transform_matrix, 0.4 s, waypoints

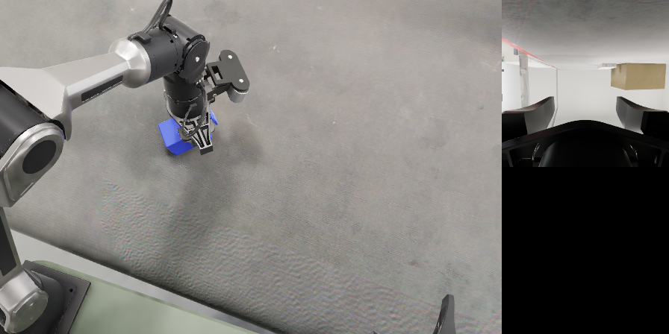R 177 -276 151, 97 13 -22, -13 99 0, 86. L 342 193 37, -1 2 -100, 74 67 0, 45. Camera 8 -33 793, 37 13 -92, 34 -94 0
right matrix: -0.220 -0.133 0.966 0.177 -0.031 0.991 0.130 -0.276 -0.975 -0.001 -0.222 0.151; gripper: 0.086
left matrix: -0.671 0.741 -0.015 0.342 0.741 0.671 0.016 0.193 0.021 0.000 -1.000 0.037; gripper: 0.045

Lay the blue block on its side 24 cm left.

right matrix: -0.220 -0.133 0.966 0.177 -0.031 0.991 0.129 -0.276 -0.975 -0.001 -0.222 0.151
left matrix: -0.667 0.745 -0.009 0.344 0.745 0.667 0.018 0.191 0.020 0.005 -1.000 0.029; gripper: 0.043
